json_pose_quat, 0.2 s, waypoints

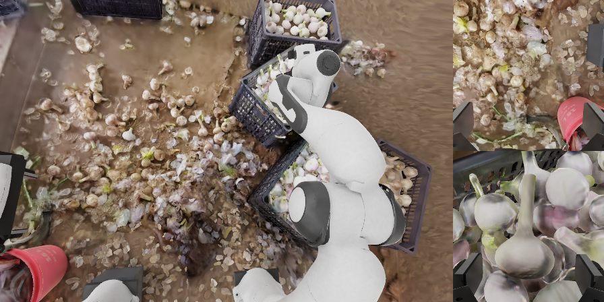R 820 -425 292, 44 -9 -89, 11 -98 16, 71. L 325 266 630, -3 2 -100, -100 0 3, 85. Camera 307 -27 1067, 24 -14 -96, -4 -99 14
{"right": {"position": [0.820, -0.425, 0.292], "rotation": [0.065, 0.971, 0.070, 0.221], "gripper": 0.071}, "left": {"position": [0.325, 0.266, 0.630], "rotation": [0.005, 0.705, -0.709, -0.017], "gripper": 0.085}}

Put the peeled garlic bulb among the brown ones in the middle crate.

{"right": {"position": [0.784, -0.333, 0.342], "rotation": [0.061, 0.972, 0.070, 0.214]}, "left": {"rotation": [0.007, 0.706, -0.708, -0.016]}}
